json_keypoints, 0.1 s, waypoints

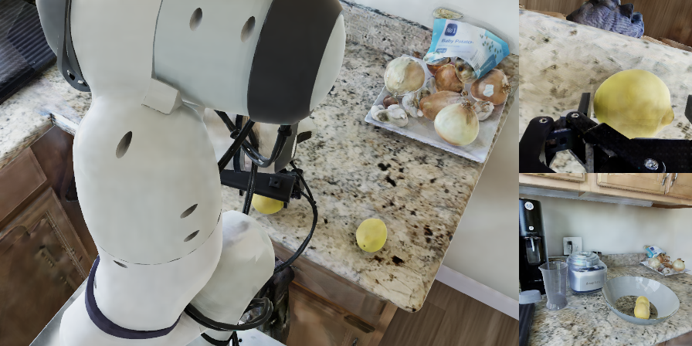R 346 73 25, -1 -1 -100, -18 98 0, 88. Camera -168 -206 846, 54 31 -78, 49 -87 0
{"arm": {"points": [347.3, 73.7, 144.9, 356.1, 19.9, 25.1, 336.8, 126.1, 24.6]}}

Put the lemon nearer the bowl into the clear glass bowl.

{"arm": {"points": [348.0, 68.2, 141.8, 357.4, 15.0, 21.8, 338.2, 121.3, 21.8]}}
